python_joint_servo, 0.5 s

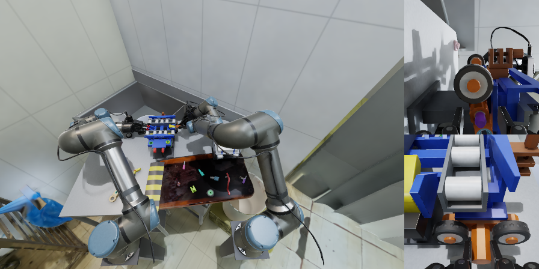R joints -65 -134 -83 -32 132 -59, 683 63 102, -2 73 -68, 100 3 0, 23. L joints -60 -150 -59 -149 31 88, 680 282 98, 1 -100 0, 0 0 100, 42. Camera -92 -51 951, 63 -4 -77, -4 -100 2
right.servo_j([-1.135, -2.332, -1.455, -0.553, 2.299, -1.033])
right.gripper.move(0.023)
left.servo_j([-1.039, -2.614, -1.036, -2.599, 0.545, 1.542])
left.gripper.move(0.042)

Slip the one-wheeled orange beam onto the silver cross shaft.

right.gripper.move(0.000)
left.servo_j([-0.991, -2.651, -0.962, -2.641, 0.593, 1.546])
